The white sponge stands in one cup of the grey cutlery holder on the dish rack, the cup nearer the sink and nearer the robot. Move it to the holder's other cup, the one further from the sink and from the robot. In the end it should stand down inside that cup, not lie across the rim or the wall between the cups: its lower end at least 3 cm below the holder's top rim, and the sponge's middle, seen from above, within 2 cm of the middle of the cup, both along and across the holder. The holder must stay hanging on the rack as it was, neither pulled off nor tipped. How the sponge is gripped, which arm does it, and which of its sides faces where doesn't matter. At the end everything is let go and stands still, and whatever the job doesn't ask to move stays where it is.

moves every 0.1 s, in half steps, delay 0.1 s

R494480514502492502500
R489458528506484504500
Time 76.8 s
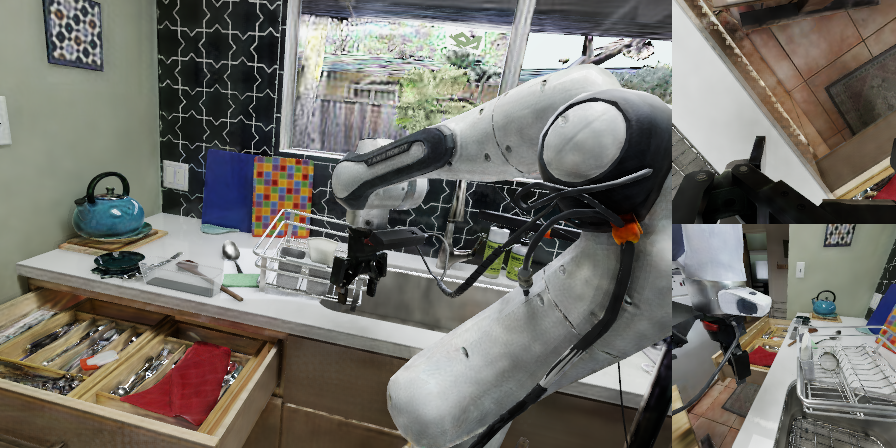C516 R522598441499600492426494433088e576502343

R479424555510470510500
R470394579514458512500
R463382595514452514500
R461380603514448514500
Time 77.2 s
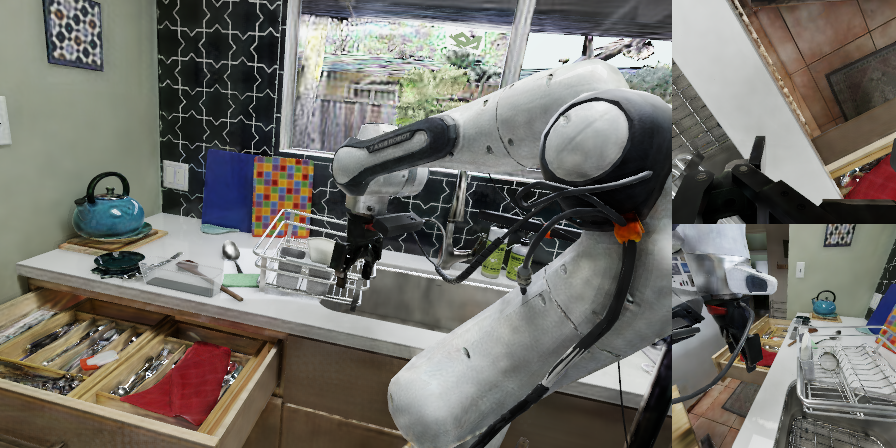C516 R519586450494600500438496422088e576502345

R457388611512446512500
R455398617510446512500
R455420613508452510500
R459438607506458508500
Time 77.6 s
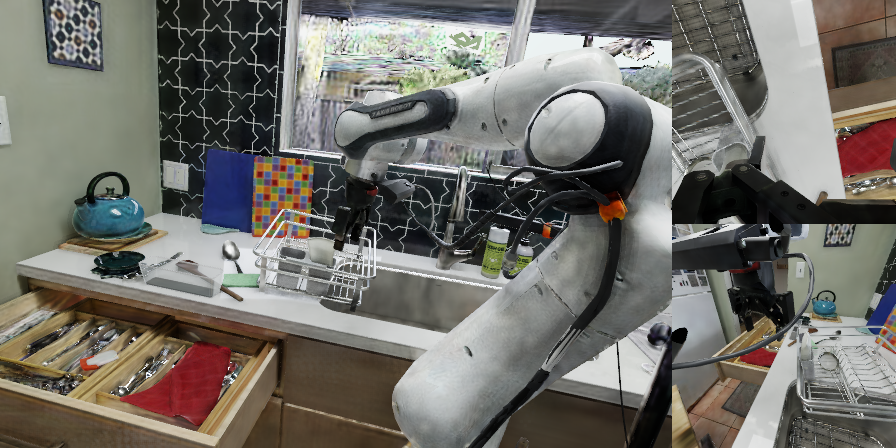C516 R513571466485599506460500408088e574500353

R463452597506462506500
R470466575504472504500
R474474567504476504500
R476482559504478504500
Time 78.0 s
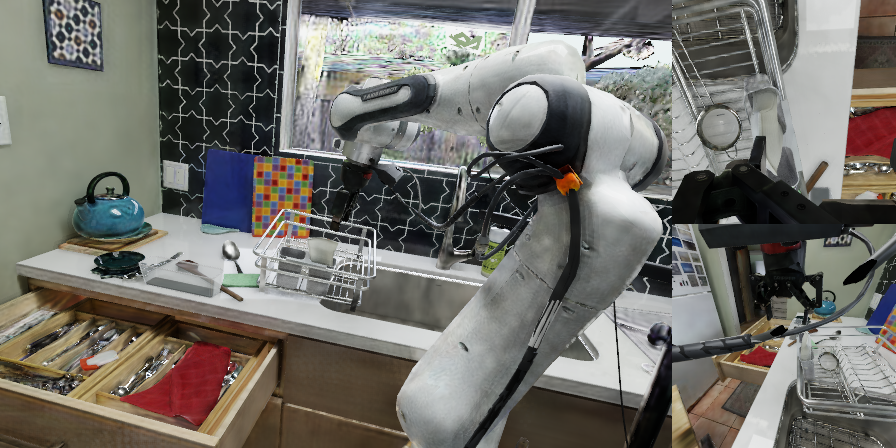C516 R508566477481598507474502403088e568499361

R479484553504480504500
R481486549504482504500
R483488546504486504500
R483488540504488504500
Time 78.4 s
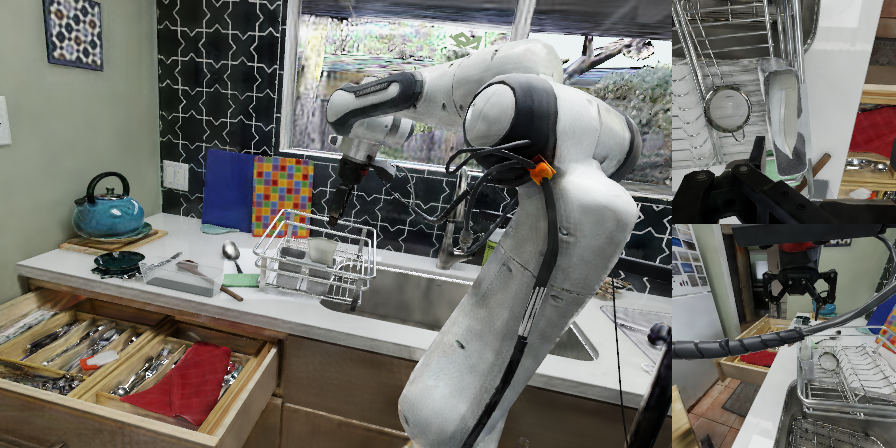C516 R506566482480598507481503402088e565498366

R485488536504488504500
R485488534504490504500
R487488534504490504500
R487490534504490504500
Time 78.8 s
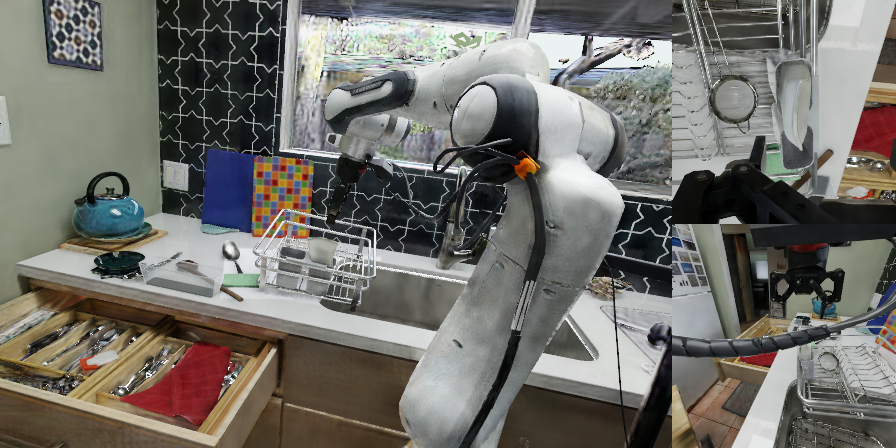C516 R505565486478597507486504401088e562498368

R489490528504492504500
R489492522502494504500
R492490518
R494490516
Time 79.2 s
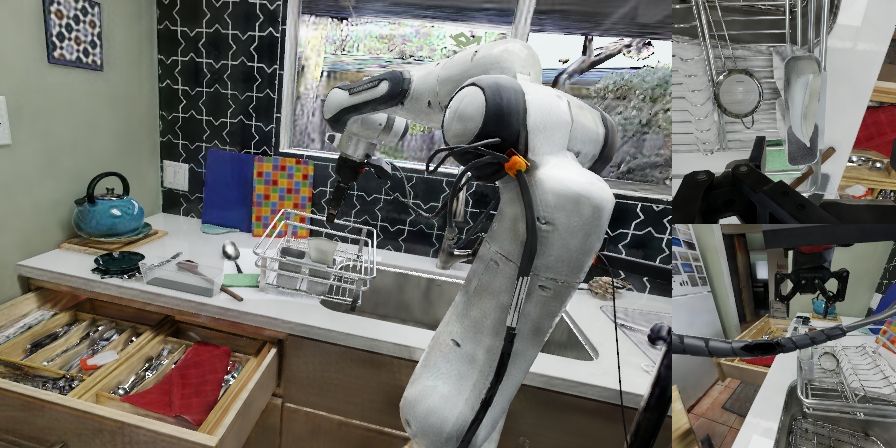C516 R504565488477597507488504401088e560498370

R494490514
R494490512
R496492510
R498496506
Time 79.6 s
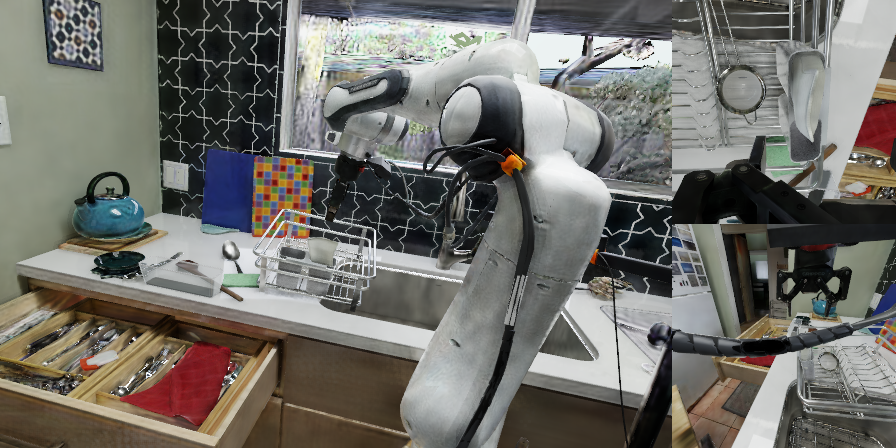C516 R504564489476597507489505401088e560498371

hold
hold
hold
hold
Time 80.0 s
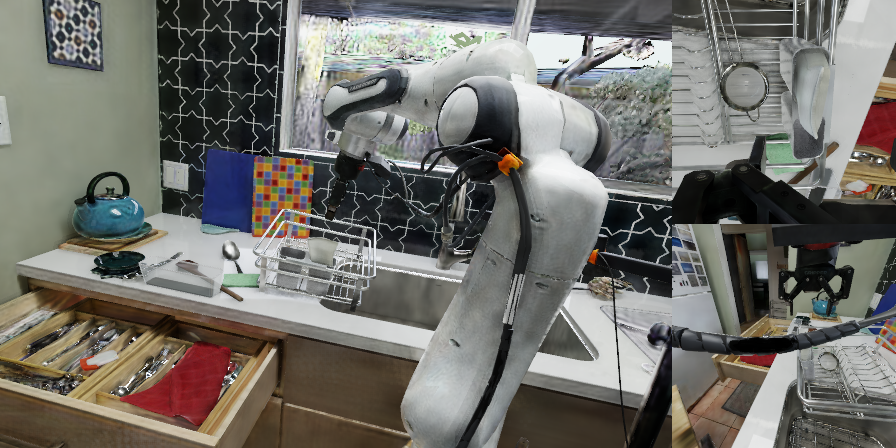C516 R503564490476597508489505401088e559498371

hold
R496528502500502500493
R490558506500502500493
R488584508500502500481
R488594508502502500487
R492590506502502500490
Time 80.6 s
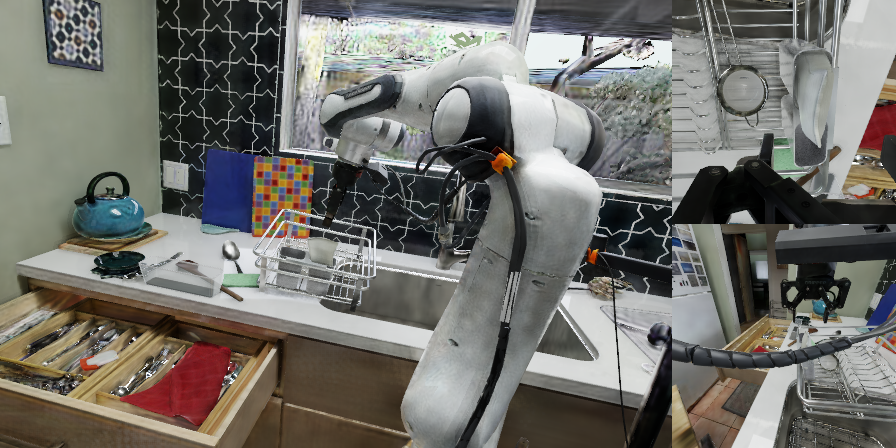C516 R502572491477597507489504401068e557498373

R494572504
R496556500502500502486
R498544498502500502486
R498538498504500502490
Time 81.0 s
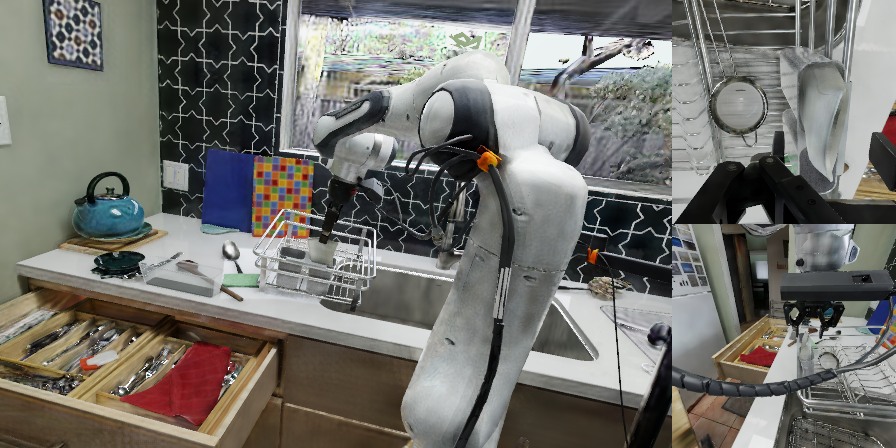C516 R501581492478597506488504401054e554498375

R498532498
R498530496
R498524496
R498524496502500502493
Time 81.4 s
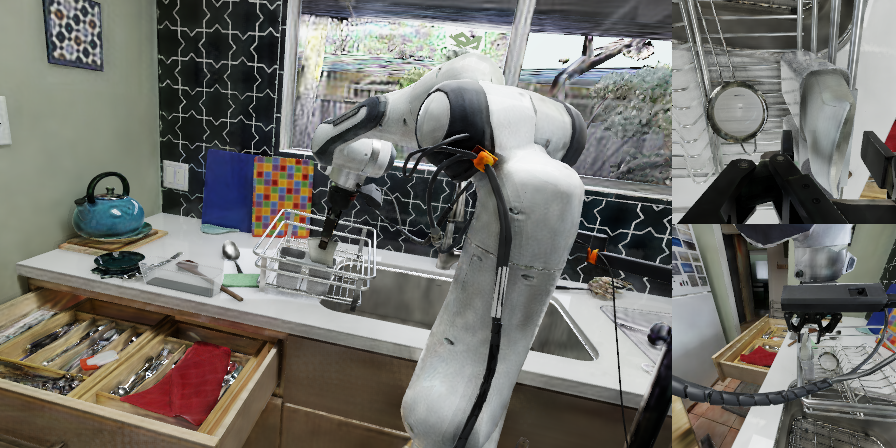C516 R501584492478597507488504401053e554499375

R498526496502500502493
R498526496502500502495
R500522496
R500516496
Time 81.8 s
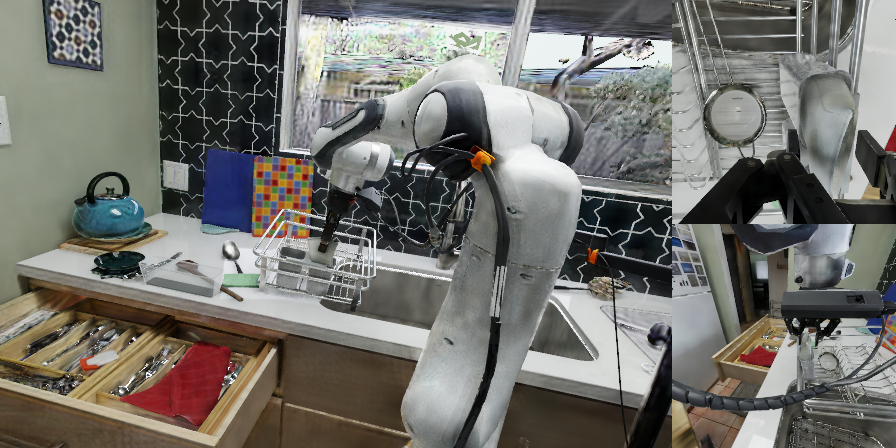C516 R501586492478597507488504401046e553499376

R500512496
R498508496
R498508494
R498504494
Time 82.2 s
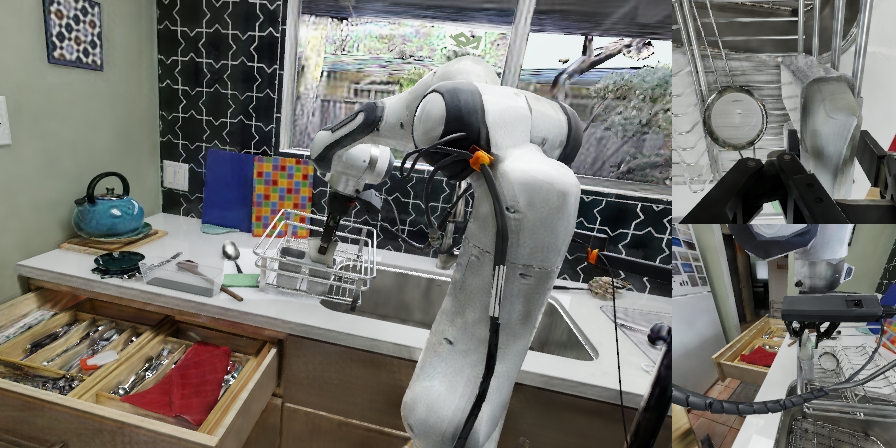C516 R501588492478597507488505401046e553499376

R498500494
R500496494
R500494494
R500494496
